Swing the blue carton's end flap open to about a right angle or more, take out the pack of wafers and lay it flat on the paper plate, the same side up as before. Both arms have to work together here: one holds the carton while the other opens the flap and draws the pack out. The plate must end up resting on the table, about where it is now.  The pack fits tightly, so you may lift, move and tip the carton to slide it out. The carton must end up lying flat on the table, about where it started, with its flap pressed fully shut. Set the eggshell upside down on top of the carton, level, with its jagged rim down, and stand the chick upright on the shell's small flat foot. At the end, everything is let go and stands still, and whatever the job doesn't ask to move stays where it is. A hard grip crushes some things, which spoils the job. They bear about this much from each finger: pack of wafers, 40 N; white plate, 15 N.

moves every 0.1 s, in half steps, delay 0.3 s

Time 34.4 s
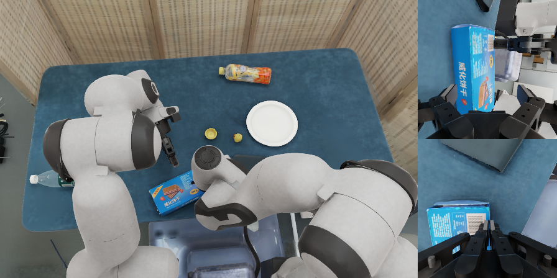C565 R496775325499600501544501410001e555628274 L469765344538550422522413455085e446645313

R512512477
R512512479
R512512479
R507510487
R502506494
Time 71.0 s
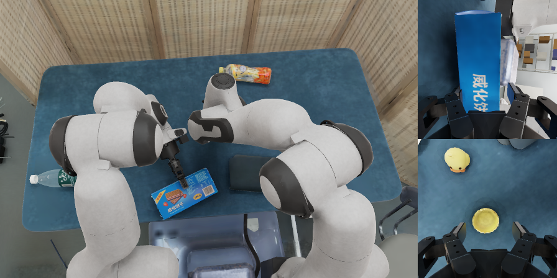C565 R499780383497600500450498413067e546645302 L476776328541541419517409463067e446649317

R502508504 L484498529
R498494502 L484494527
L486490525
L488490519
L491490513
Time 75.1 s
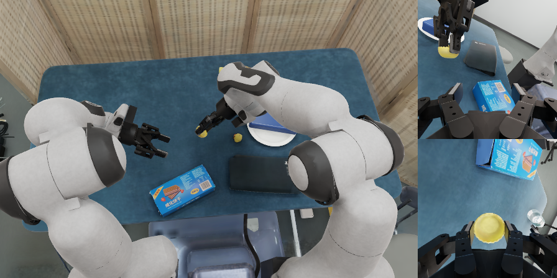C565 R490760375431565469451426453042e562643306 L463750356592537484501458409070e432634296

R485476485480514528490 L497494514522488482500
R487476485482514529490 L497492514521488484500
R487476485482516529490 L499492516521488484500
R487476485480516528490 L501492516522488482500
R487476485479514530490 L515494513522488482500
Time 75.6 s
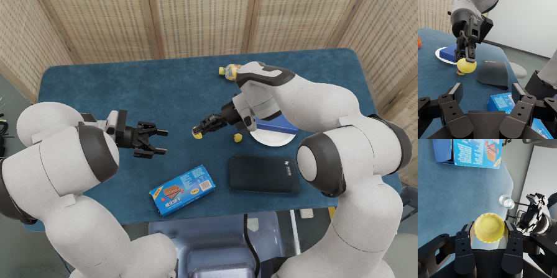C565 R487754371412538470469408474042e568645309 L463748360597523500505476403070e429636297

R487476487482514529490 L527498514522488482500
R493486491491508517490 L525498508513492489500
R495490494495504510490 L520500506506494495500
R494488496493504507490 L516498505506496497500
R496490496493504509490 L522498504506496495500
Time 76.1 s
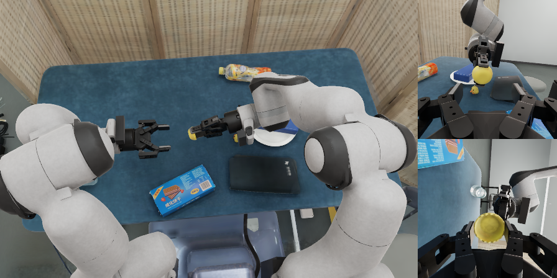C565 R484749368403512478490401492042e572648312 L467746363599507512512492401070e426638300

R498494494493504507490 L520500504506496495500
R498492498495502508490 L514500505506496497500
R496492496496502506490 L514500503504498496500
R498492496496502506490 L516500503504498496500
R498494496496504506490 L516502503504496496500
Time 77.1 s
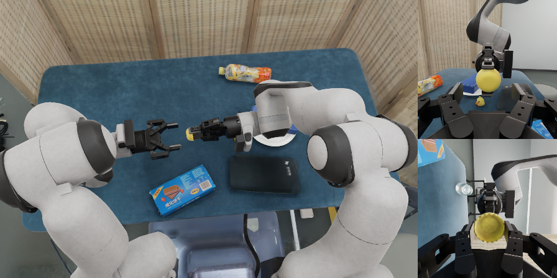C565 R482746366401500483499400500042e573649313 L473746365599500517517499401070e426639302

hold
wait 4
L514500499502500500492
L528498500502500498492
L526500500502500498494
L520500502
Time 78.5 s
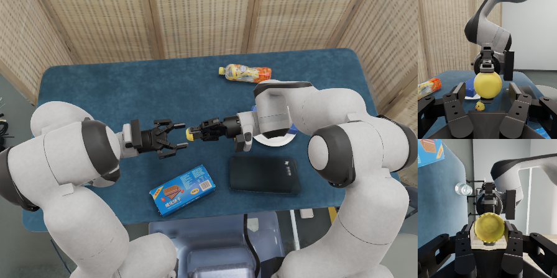C565 R482746366402500483500400500042e574649313 L480746365599499517517500401062e428639302

L514500501
L516500503
L510500503
hold
hold
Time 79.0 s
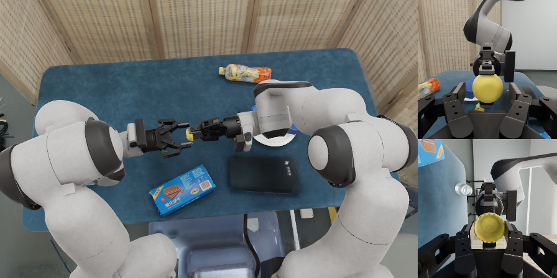C565 R482746366402500483500400500042e574649313 L483746366599499517517500401062e429639303

hold
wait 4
L500500498500500500460
L500500498500500500460
L500498500500500500460
L500498500500500500460
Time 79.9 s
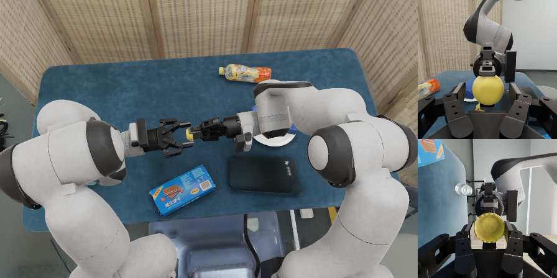C565 R482746366402500483500400500042e574649313 L483746366599499517517500401059e430639303

L500498500500500500460
L500500500500500500460
L500500500500500500460
hold
R500502500500500500518
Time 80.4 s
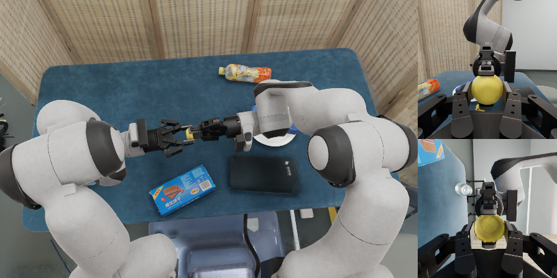C565 R482746366401500483499400500042e574649313 L483746366599499517517500401042e430639303

R500500500500500500518
R500500500500500500518
R502500502500500500511
R518500505 L484500499
R533500509 L466500495
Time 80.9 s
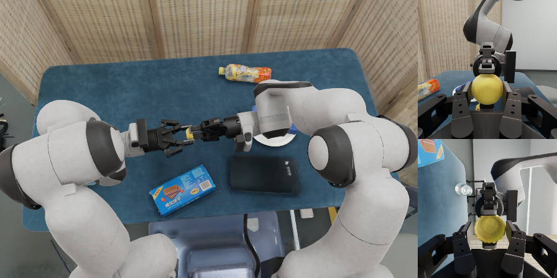C565 R482746366402500483499400500058e574649313 L483745366599499517517500401042e430639302

R557502511504496496500 L457504484497500512490
R567502514507494491500 L460510475496500522490
R551506512514490479500 L488510471493500534490
R531508509518486473500 L506512470493502536490
R517512507521484470500 L516518471493502540490
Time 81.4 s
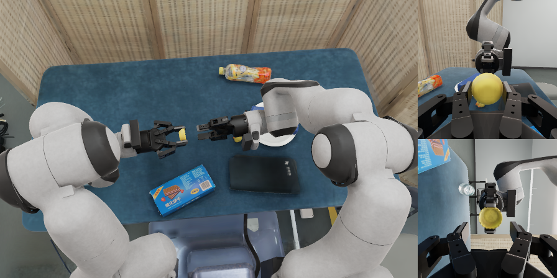C565 R492747368402504481496400497060e575648312 L475747364598507518518501402042e430636298

R521514510518484471500 L514518473493500538490
R531516511518486471500 L510516471493500538490
R531516509518486471500 L512514471493500538490
R527514508518486471500 L510516473493500540490
R525512508518484471500 L510518471493500540490
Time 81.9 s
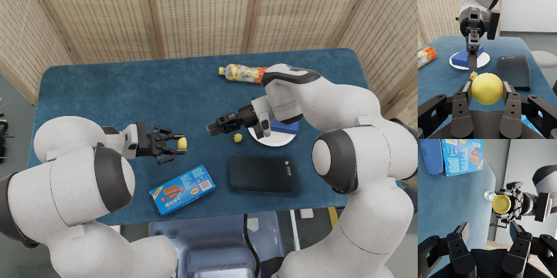C565 R500751371410533472473406478060e573643307 L477750357590540516517500401042e441627281

R527514510518484471500 L510516471491500539490
R529514510521486470500 L510516473491500539490
R527514510520486472500 L508514473493500538490
R527514508518486471500 L508516473493500538490
R529514508518486471500 L506516470493500540490
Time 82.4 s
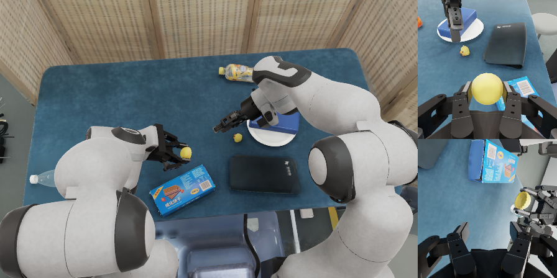C565 R508755374427560469455422456060e570640303 L479754350570570512517499402042e450624264

R531514511521486470500 L508514473493502540490
R529512508519486469500 L508514473493500540490
R527514508518486471500 L506516472493500540490
R529514510518486471500 L506520472493500540490
R531514509520488472500 L504524470493500540490
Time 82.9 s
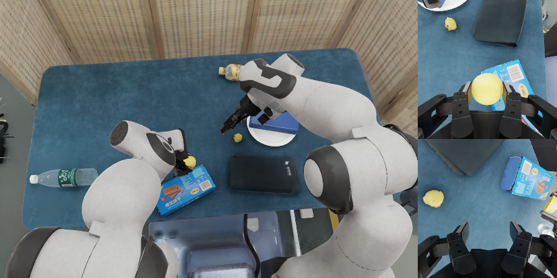C565 R516758377452584474444448435060e566636298 L482759342539592506517499401042e457624252

R531512509521486470500 L499540468493500538490
R529512508521486470500 L497552466495500536490
R529518508519486469500 L498556472496500530490
R525520508518488473500 L499548482496500524490
R516516503511494483500 L498528494499500512490
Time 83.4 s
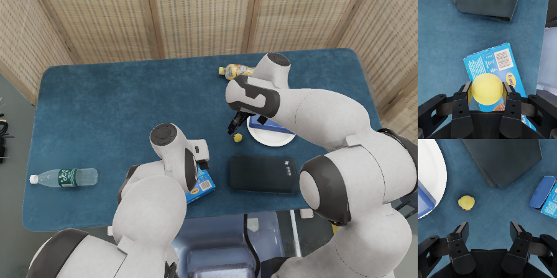C565 R523762379477596485444474422060e563635294 L482767334510599500517499401042e462625251

R508520503509496489500 L500514500
R506522502507496491500 L500508500
R504528502507496491500 L502508498
R500524500505496492500 L502508502
R502514502504498494500 L500506502
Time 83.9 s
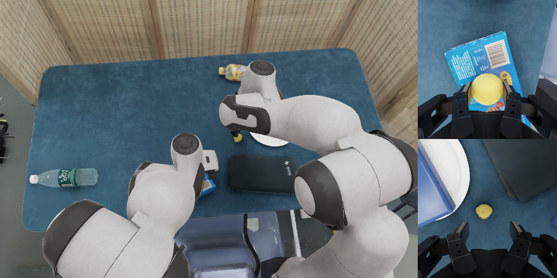C565 R526767381493600494447491416060e561635294 L482774331499600499518499402042e463625259

R502512502504498494500 L502506500
R502514500504498494500 L502506500
R502516500504498494500 L502506500
R502514502 L500506502
R502508502 L502504500
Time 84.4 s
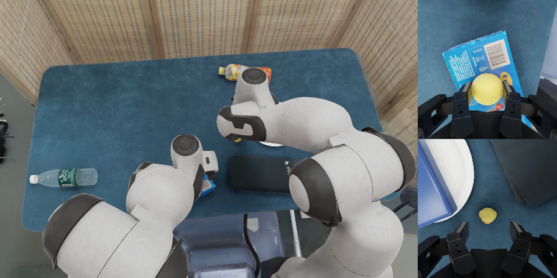C565 R526772381498600498450497414060e559636295 L482775331500600499518499402042e463625261

Le508502499
hold
hold
hold
hold
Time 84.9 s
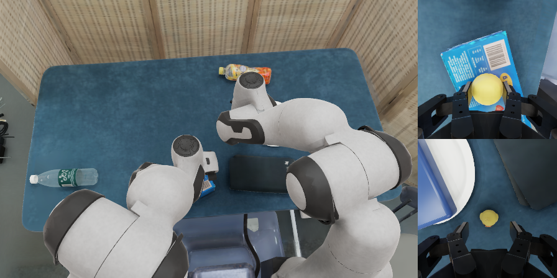C565 R527774381500600499450499413060e558637296 L482776331499600499518499402042e463625262

hold
L502500500498500500528
L500500500498500500528
L500498502500500500528
L498500500500500500522
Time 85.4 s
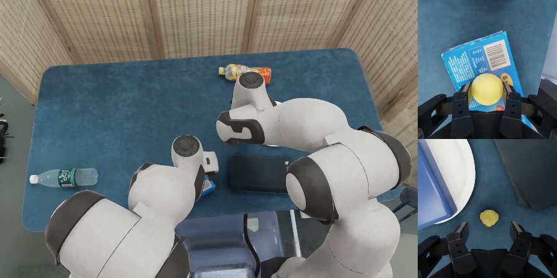C565 R527774381500600499450499413060e558637296 L482776331500600499517499402042e464625262

R500508500502488498500 L484474497500500500513
R500516500502476498500 L470448496
R500516500500482500500 L476452496
R500514500500486500500 L478460502
R500510502500480500500 L467462513
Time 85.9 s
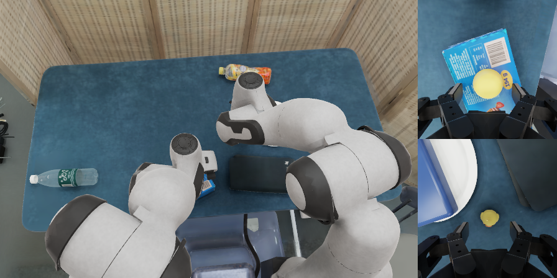C565 R527775381501600500458500409060e558637297 L479771332500600499517499402070e465626257

R498514500500480500500 L456446519
R500522500500488502500 L460444517
R500524502502492502500 L462450519
R498528500500494500500 L454448526
R498518498 L473466516
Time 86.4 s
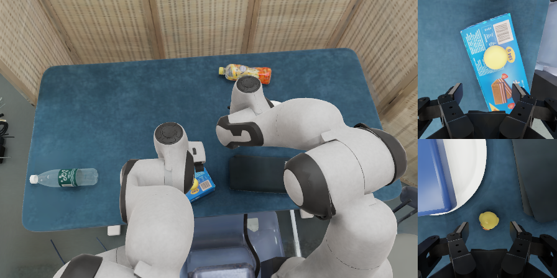C565 R527778381501600500471500404060e557639299 L471759334499600499517499402070e468628240

R500516502 L475468514
R500518502 L468460517
R500528500 L452442526
R500520502 L471462514
R500504504 L475470512
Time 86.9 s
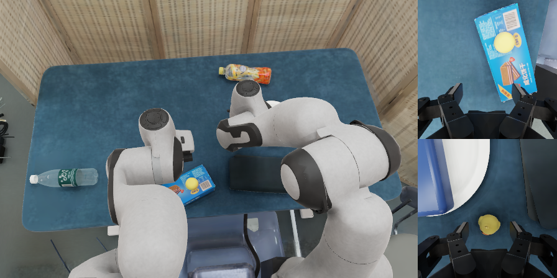C565 R527784381501600500473500404060e557641302 L462749340499600499517499402070e469629236

R500494502 L467462515
L452442526
L471462516
L477468512
L469464515
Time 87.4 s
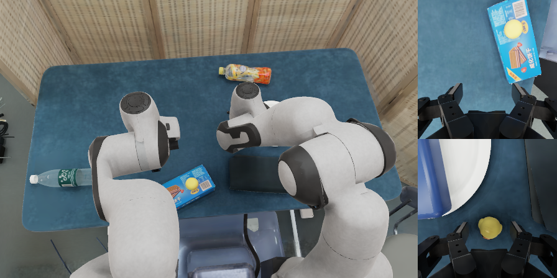C565 R527786381501600500473500404060e556642304 L452738345500600499518499402070e470629236

L456448524
L469464515
L481476510
L481478509
L477470512
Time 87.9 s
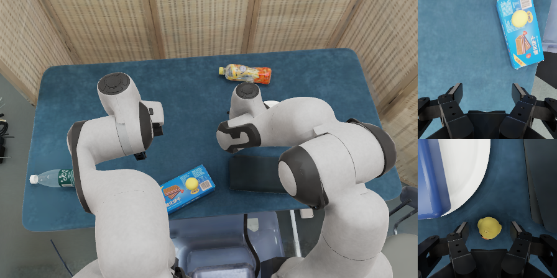C565 R527786381501600500473500404060e556642304 L444729349500600499517499402070e470629238

L481478509
L487486507
L490488505
L490486505
L490486503
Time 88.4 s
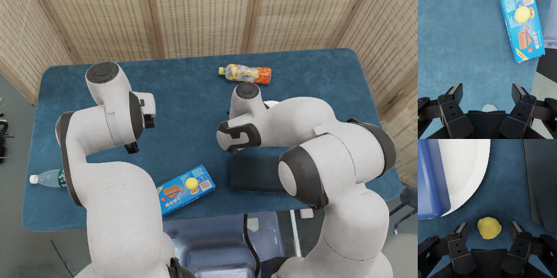C565 R527786381501600500473500404060e556642304 L440724352499600499517499402070e469628240

L490488503
L490488503
L494492503
L496496502
hold
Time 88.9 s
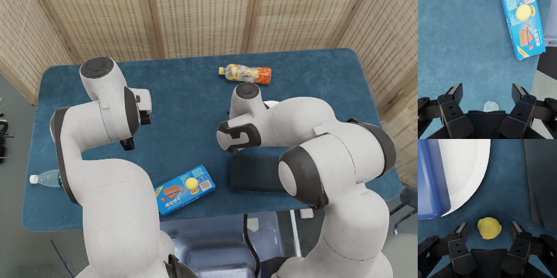C565 R527786381501600500473500404060e556642304 L438721353500600499517499402070e468628241

hold
hold
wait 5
R500500500500500500460
R500500500500500500460
R500500500500500500460
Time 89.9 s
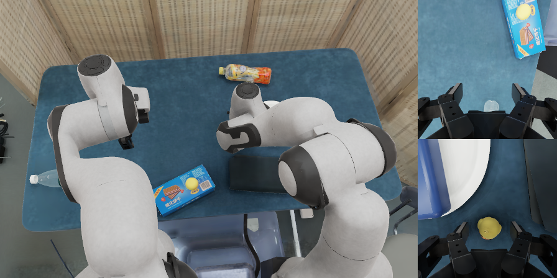C565 R527786381501600500473500404060e556642304 L438721353500600499517499402070e468628241

R500500500500500500460
R500500500500500500464
R500502500500500500472
R495462494500500500472
R487424487500500500472
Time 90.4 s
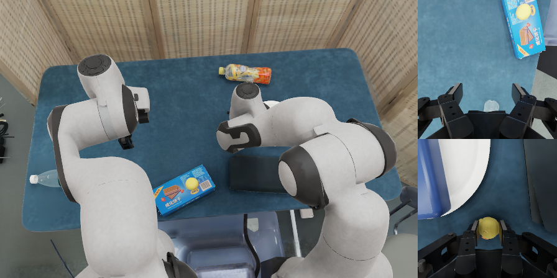C565 R527786381501600500473500404028e557641302 L438721353500600499517499402070e468628241

R474398470
R465408457
R458452448
R456478448
R454488448500500502490
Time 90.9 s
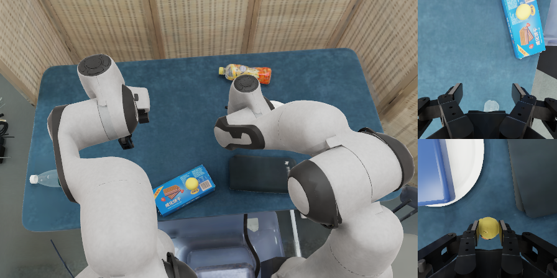C565 R522768376501600500474501404028e558635293 L438721353500600499517499402070e468628241

R470490469
R473490468
R465498459
R447498441
R461494459
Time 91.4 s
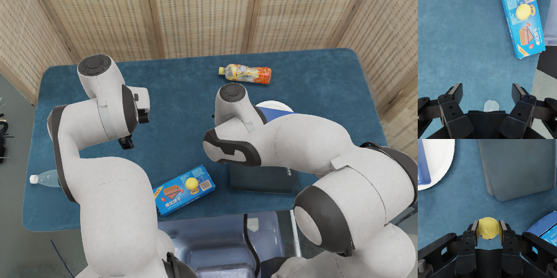C565 R513764366500600501474501404028e558630283 L438721353500600499517499402070e468628241

R473494466
R467498461
R447498441
R461496459
R471496466500500502490
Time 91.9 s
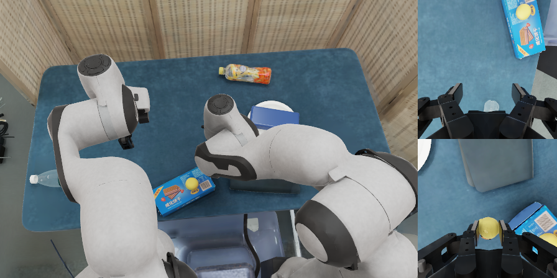C565 R503764354501600500474501403028e556629279 L438721353500600499517499402070e468628241

R467498461
R450498444
R463496459
R476500474
R480506478
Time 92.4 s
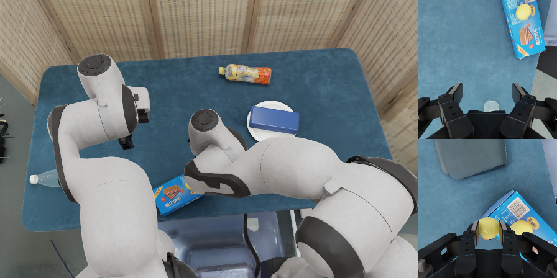C565 R491763341500600501474500403028e555628275 L438721353500600499517499402070e468628241

R474508472
R478506478
R487504487
R487504489
R487504487
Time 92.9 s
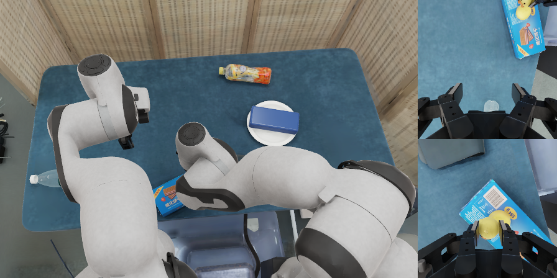C565 R486764335500600500474500403028e553628274 L438721353500600499517499402070e468628241

R489504489
R491504491
R489504489
R491502493
R494500498
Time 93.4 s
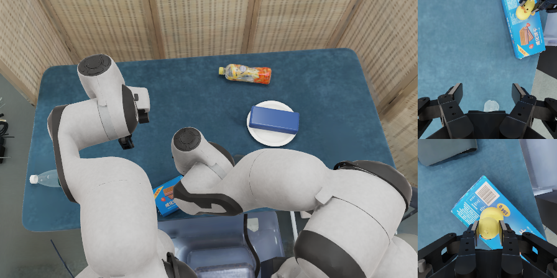C565 R483765332500600500474500403028e553628274 L438721353500600499517499402070e468628241

hold
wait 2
R500506502
R502512502
R502510502
R500510502
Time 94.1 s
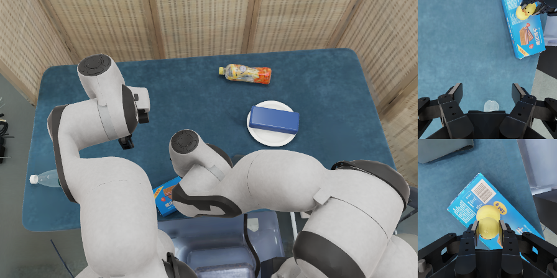C565 R482765331500600500474500403028e552628274 L438721353500600499517499402070e468628241

R500508502
R500512502
R500512502
R500508500
R500504500
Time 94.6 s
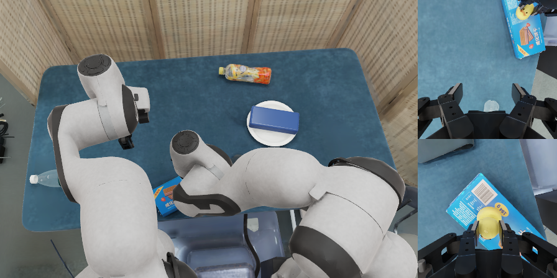C565 R483768332500600500474500403028e551629276 L438721353500600499517499402070e468628241

R500504500
R500504500
R498506500
R498508500
R498508500
R500500500
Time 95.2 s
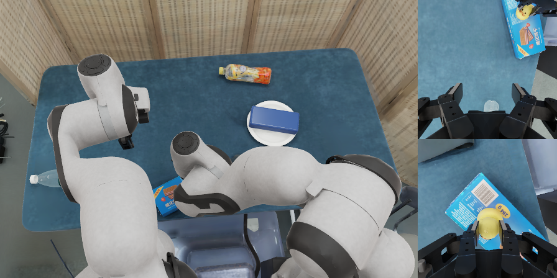C565 R483769332500600500474500403028e550630277 L438721353500600499517499402070e468628241

hold
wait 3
R500502500500500500532
R500502500500500500532
R500500500500500500532
R500498500500500500523
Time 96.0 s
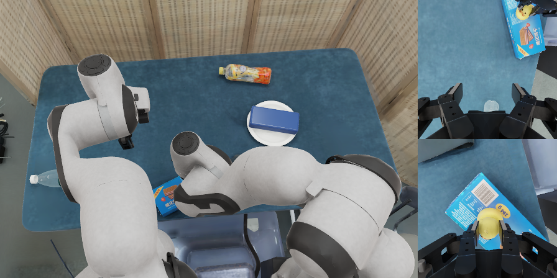C565 R483769332500600501474500403028e550630277 L438721353500600499517499402070e468628241

R500470500500500500513
R500444498
R510418501
R520416504
R547420516
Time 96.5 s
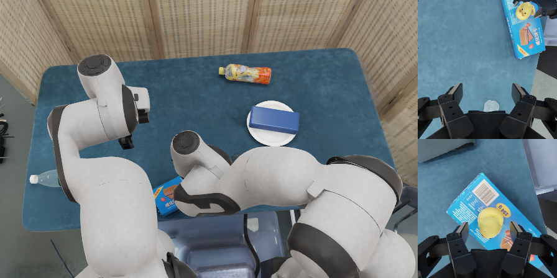C565 R483765332499600501474501403060e553628273 L438721353500600499517499402070e468628241

R564420523
R576418526
R572418524
R539454511
R512488501
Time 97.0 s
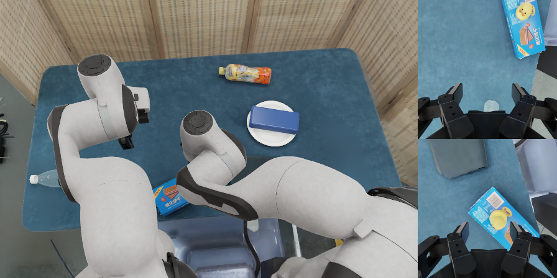C565 R495743337500600501474501403060e562624260 L438721353500600499517499402070e468628241

R494510496
R498504500
hold
hold
hold
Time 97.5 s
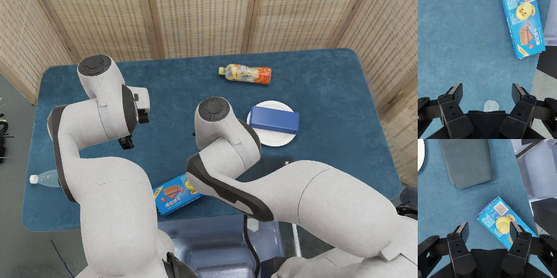C565 R499737338500600500474500403060e567623254 L438721353500600499517499402070e468628241

hold
hold
hold
hold
hold
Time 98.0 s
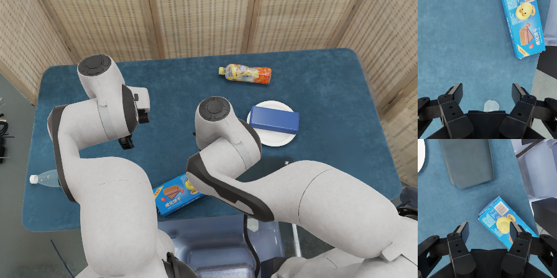C565 R500737338500600500474500403060e567623253 L438721353500600499517499402070e468628241

hold
hold
hold
hold
hold
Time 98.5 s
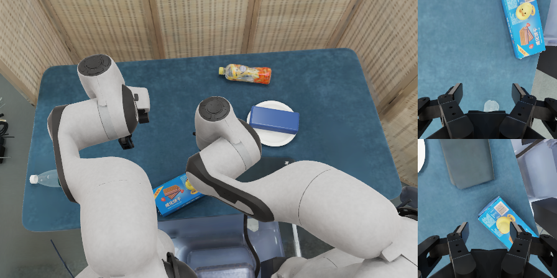C565 R500737338500600500474500403060e567623253 L438721353500600499517499402070e468628241

hold
hold
hold
hold
hold
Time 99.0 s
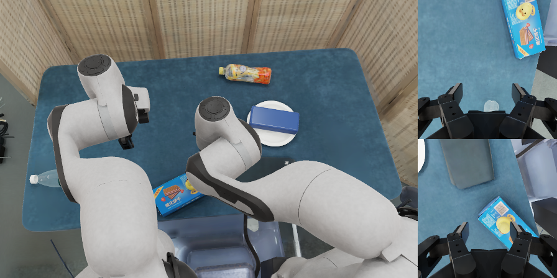C565 R500737338500600500474500403060e567623253 L438721353500600499517499402070e468628241

done
